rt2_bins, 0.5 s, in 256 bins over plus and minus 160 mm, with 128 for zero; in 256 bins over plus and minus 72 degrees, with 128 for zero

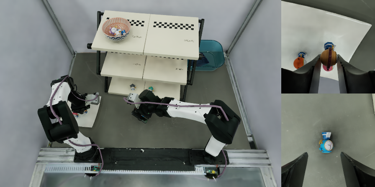R 219 50 75, 23 59 -78, 93 -37 -1, 62. L 239 385 81, -3 -27 -96, -99 -13 7, 29. Camera -145 21 958, 49 3 -87, 2 -100 -3

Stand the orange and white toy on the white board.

0 128 128 128 128 128 129 70 127 128 128 128 128 128 255
